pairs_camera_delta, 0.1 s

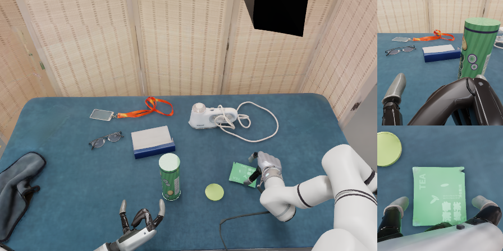R 224 171 1048, -43 50 75, 31 -70 64, 92, tips 13 73 141, 7 153 156, -7 76 90, -25 81 80, -43 81 72. L -136 228 839, -3 -63 77, 100 -2 3, 93, tips 17 69 142, 28 150 151, 30 76 89, 42 82 72, 60 82 66. Camera 937, 2 -65 -76

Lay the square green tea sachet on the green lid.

R: position x=-2 y=+8 z=+4 rotation rx=-0.1 ry=+0.0 rz=-0.1 grip=+6 thumb thumb_x=+0 thumb_y=+1 thumb_z=+0 | L: position x=+0 y=+0 z=+0 grip=+5 thumb thumb_x=+0 thumb_y=+1 thumb_z=+0 index index_x=+0 index_y=-1 index_z=+0
